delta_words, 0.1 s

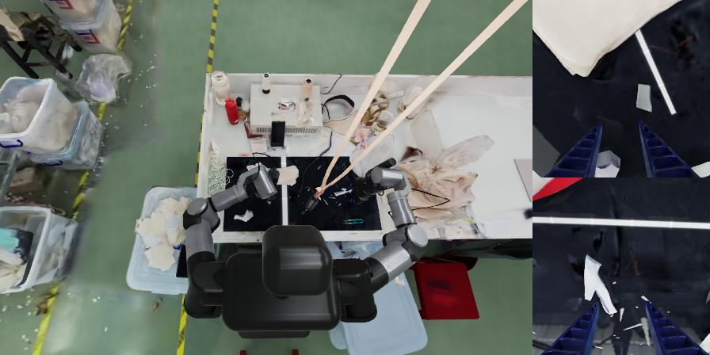R 436 1172 322, -20 98 0, 6 1 -100, 52. L 0 1163 313, 3 100 9, 89 1 -45, 43. Camera 1215, 1 94 34, 100 -1 0

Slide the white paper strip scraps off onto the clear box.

R left 2 up 1 away 12 tipaway 0 open 1 L right 8 down 9 near 1 tipnear 2 cw 1 tipleft 1 close 1
